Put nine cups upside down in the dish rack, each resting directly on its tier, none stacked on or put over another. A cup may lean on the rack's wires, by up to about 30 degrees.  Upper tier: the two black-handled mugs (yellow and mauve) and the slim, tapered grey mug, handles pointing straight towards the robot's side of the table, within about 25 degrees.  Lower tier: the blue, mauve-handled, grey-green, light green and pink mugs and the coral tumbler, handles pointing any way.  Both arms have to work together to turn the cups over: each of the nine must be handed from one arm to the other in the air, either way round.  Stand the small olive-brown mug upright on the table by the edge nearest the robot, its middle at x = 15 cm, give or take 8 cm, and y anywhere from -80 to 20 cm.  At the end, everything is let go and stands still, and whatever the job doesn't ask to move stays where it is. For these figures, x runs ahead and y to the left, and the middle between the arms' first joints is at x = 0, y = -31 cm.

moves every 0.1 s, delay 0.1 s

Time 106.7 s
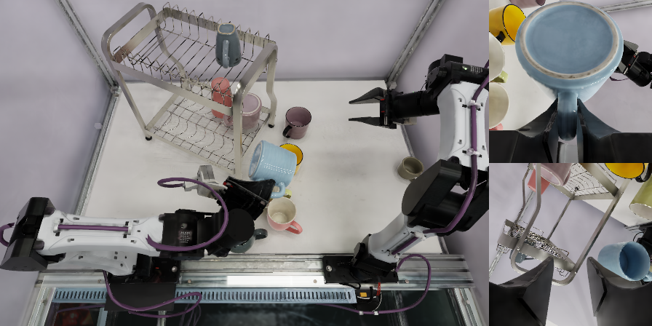C560 R566641368434566536502550413039 L509647320541523588536407508015

R501532515501488478500 L440502495501493517490
R502529514501489480500 L445501501502492517490
R503530516502488478500 L445500507504492519490
R503532518503488476500 L445497512506492519490
R503528515502490480500 L455491513507492514490
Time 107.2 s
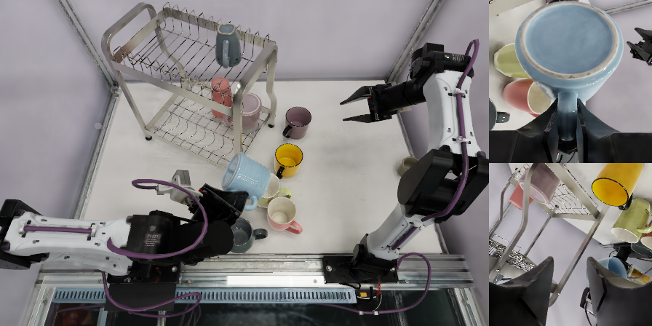C560 R564647373444577531522550416039 L493651316536535586553416511015

R502529516503489478500 L455490520508493515490
R503530518503488477500 L454493527510494518490
R504526516502490480500 L461494526510494517490
R503528517502489479500 L461499528511495518490
R504528516502490478500 L466503529511497518490
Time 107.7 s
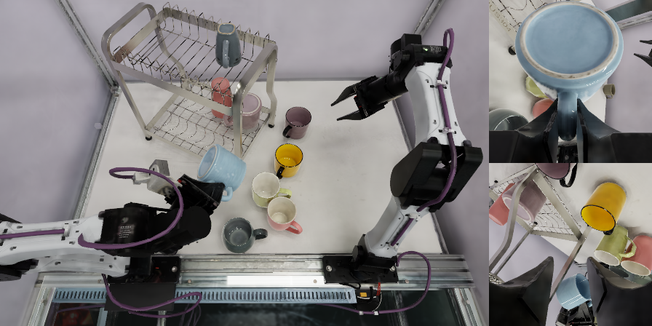C560 R562653378456585529542548423039 L480650322528535589563423510015

R504526516503490479500 L471505529510497517490
R502526517503490479500 L470502533511497515490
R504526518503490478500 L474497533512498513490
R505526519503490478500 L476497534512498511490
R504526520503489478500 L474496535513498511490
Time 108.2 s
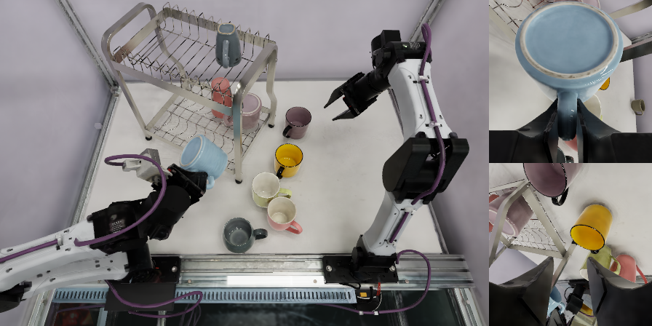C560 R560658383470591529559541430039 L467656333518533593576436508015

R503526519503489478500 L476493535513499510490
R503525519504489478500 L476492537514499509490
R505521515503492482500 L486487527513500506490
R505520515503492482500 L488486526513501505490
R505520517503492481500 L486485527514500505490
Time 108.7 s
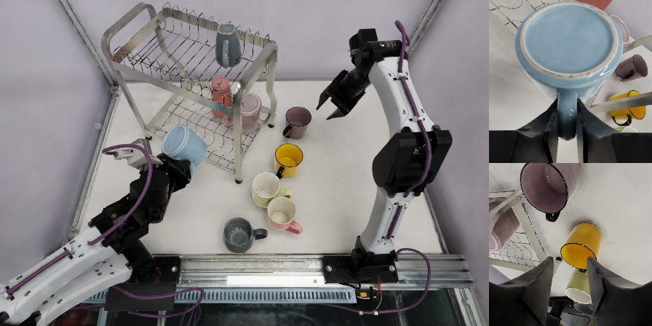C560 R557663387482594530573533440039 L455662345508528596585448508015

R503522519503491480500 L479487533515498505490
R502521517503492482500 L478487531514496504490
R502522516503492481500 L482488530514498505490
R503521517503492481500 L484485531516499505490
R502523519503491479500 L479485535517498506490
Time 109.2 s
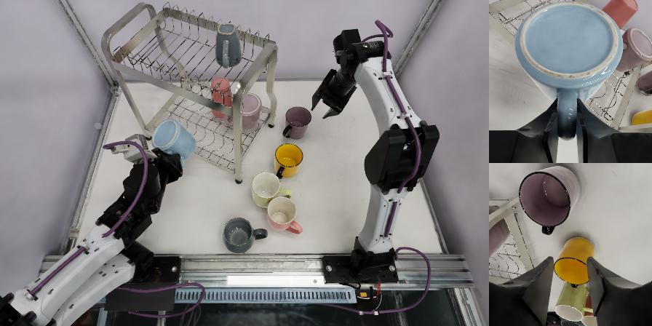C560 R555667391493594533582524448039 L445667355501524597590457509015

R503522518502492481500 L481482531516498505490
R503522517502492482500 L484480529516499505490
R505519515503493482500 L488476527517500504490
R505516515503493483500 L488476526516500504490
R504515514503494484500 L488478523515499503490
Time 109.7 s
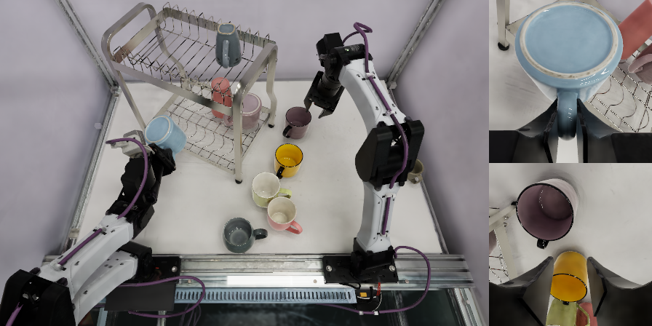C560 R553672395503594535589514457039 L436674363495521598593466512015

R504516512502495486500 L490476520515499503490
R505515511502496487500 L493474518515500502490
R506513510501496488500 L495473516514500501490
R506513509501497488500 L496473514514500500490
R507514507500498489500 L496474513513499500490
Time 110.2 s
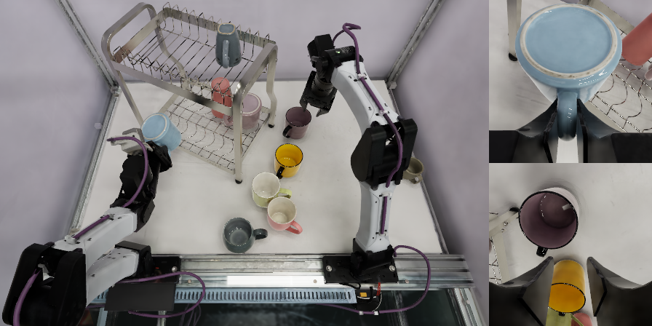C560 R551674397508592538592508462039 L432676368493518598595471512015

R507512506500498491500 L496476512512500499490
R507510506500499492500 L495478512511500499490
R508510505499499492500 L495477511511500498490
R508510504499499492500 L498477510511500499490
R506509504499499493500 L500476508511500499490
